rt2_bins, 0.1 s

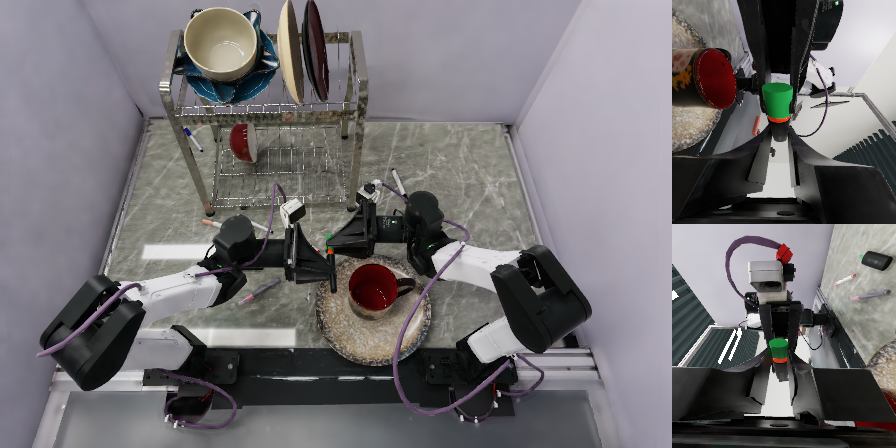R 201 0 231, 4 100 -2, -2 -2 -100, 25. L 142 6 231, 1 -100 0, 1 0 100, 26. Camera -184 8 956, 51 -2 -86, -1 -100 2

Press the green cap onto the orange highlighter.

0 124 128 128 128 128 133 255 132 128 128 128 128 132 255
